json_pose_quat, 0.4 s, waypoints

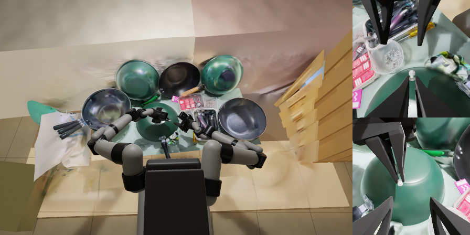R 410 -33 169, 50 75 -43, 85 -51 10, 49. L 423 29 150, -8 -76 -64, -89 34 -29, 8. Camera -157 -1 1313, 46 -2 -89, -2 -100 1
{"right": {"position": [0.410, -0.033, 0.169], "rotation": [0.225, -0.722, -0.441, -0.484], "gripper": 0.049}, "left": {"position": [0.423, 0.029, 0.150], "rotation": [0.255, 0.462, -0.779, 0.338], "gripper": 0.008}}

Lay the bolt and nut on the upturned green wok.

{"right": {"position": [0.437, -0.086, 0.192], "rotation": [0.226, -0.815, -0.287, -0.450], "gripper": 0.050}, "left": {"position": [0.458, 0.088, 0.145], "rotation": [0.187, 0.560, -0.784, 0.192], "gripper": 0.000}}
